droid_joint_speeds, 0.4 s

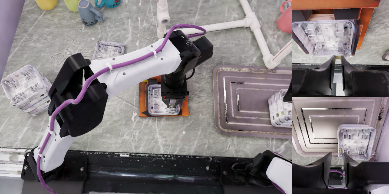R joints -26 68 54 -56 -8 -22, 209 -393 133, 37 -2 -93, -4 -100 1, 30. L joints -55 130 109 -71 2 -56, 210 -55 59, -4 0 -100, 2 -100 0, 16. Camera -2 7 706, 34 3 -94, 3 -100 -2

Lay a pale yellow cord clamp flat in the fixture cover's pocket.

[0.00, 0.00, 0.00, 0.00, 0.00, 0.00, 0.65, 0.00, 0.00, -0.02, 0.01, 0.00, 0.00, 0.89]
